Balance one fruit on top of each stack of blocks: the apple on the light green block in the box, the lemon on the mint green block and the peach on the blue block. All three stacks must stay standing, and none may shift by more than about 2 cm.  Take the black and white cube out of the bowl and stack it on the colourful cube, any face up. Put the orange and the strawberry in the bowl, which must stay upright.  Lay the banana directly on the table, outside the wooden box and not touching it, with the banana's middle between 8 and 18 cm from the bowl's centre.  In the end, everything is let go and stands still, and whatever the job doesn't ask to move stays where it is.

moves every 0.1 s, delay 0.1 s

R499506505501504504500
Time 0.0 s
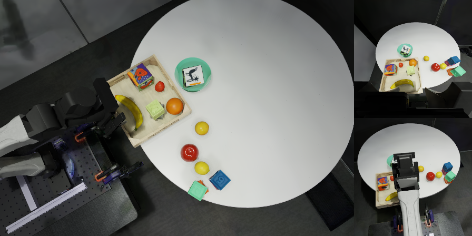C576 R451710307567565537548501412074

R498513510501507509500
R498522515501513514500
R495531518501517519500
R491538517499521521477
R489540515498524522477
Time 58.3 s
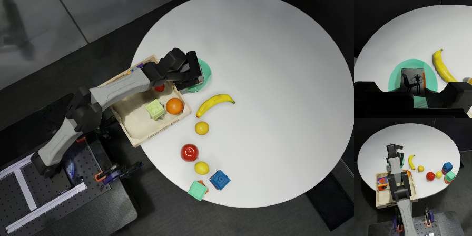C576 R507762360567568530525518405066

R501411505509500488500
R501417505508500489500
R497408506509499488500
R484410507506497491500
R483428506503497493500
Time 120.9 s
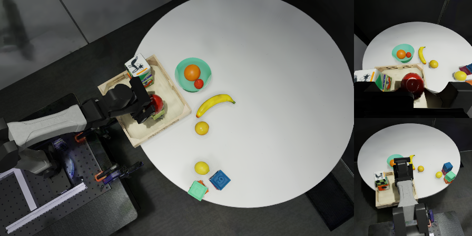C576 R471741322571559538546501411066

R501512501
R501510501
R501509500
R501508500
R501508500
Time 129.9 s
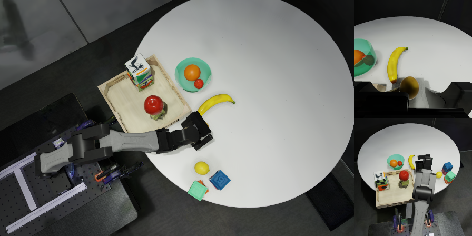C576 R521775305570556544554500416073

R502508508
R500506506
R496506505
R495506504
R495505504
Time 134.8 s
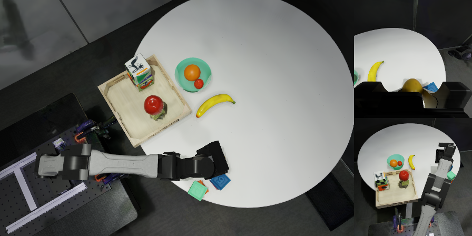C576 R533744271579555526531500405052

R502494478
R500499485501500503500
R501498489
R503494490500499500500
R503490492
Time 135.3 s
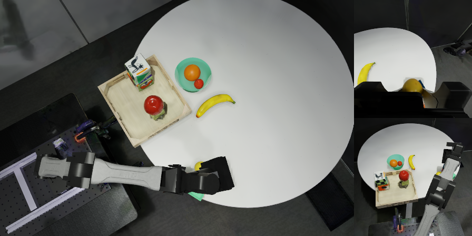C576 R535744260579558522526501403052

R503488491500499498500
R504489490
R504490491500500498500
R504492492
R503493492
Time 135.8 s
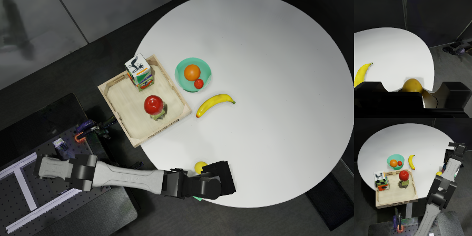C576 R536744257579558520525501403052

R503492494
R502490496
R502488498
R502487500
R502487500500498498500
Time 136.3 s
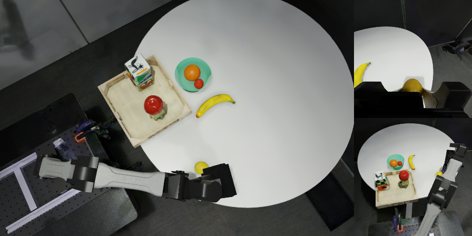C576 R536746255578559520524501403052

R502489500
R501492500
R499498500
R498501499
hold
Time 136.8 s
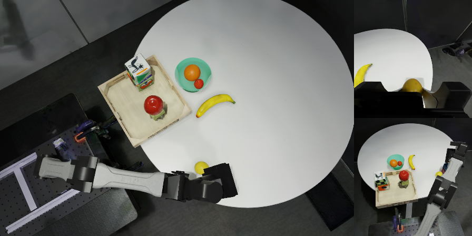C576 R537743255579557521525501403052

hold
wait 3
R500505502
R500510504
R500511504
R501512504
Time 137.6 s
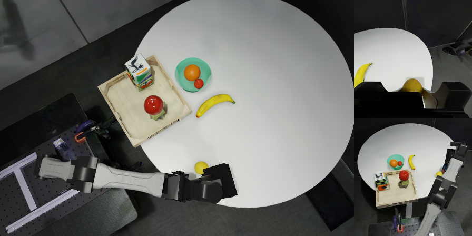C576 R536744255578558521525501403052

R503508503
R505507502500500497500
R504508502500500497500
R505507502500500497500
R505507503
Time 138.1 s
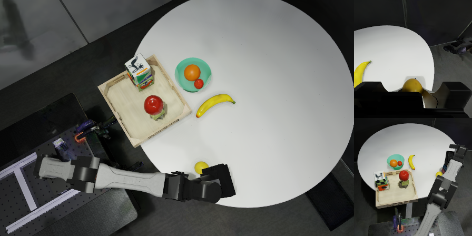C576 R535748255578559521525502403052

R505506503500500497500
R504505503
R503506503
R503504503
R504502503
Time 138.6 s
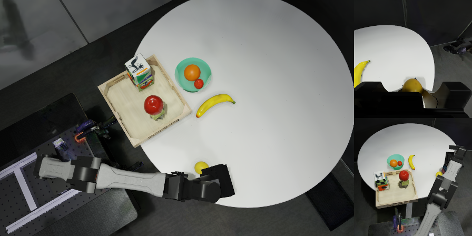C576 R536750255578559521525501403052

R504502503
R503502503
R502502502
R501502501
hold
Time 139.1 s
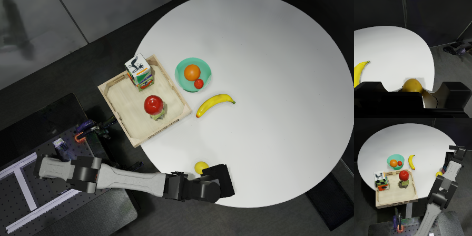C576 R536750255579558521525501403052

hold
hold
hold
hold
R500501501500500501522
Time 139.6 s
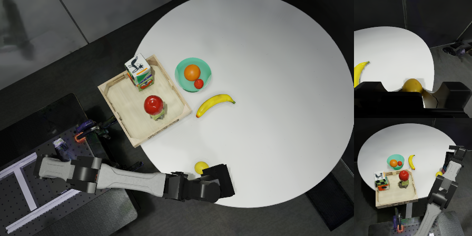C576 R537750255580557521525500403052

R500501501500500501522
R500501501500500500514
hold
hold
hold
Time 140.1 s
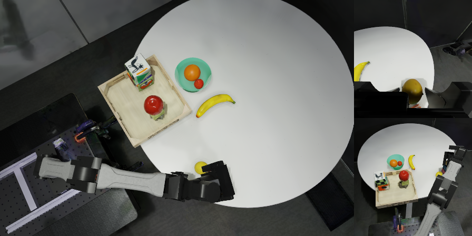C576 R537750255579557521525501403074

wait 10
R497480496499501498500
R494460493499501496500
R487440495498502495500
R480421497498502494500
R483426498498502494500
R475426501498505494500
R464436505498508497500
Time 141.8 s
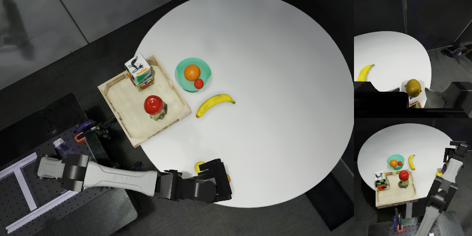C576 R533735255582553520524498403074

R458467514498512500500
R460487520498514500500
R468501521498515498500
R477510516498516496500
R483509509498518493500
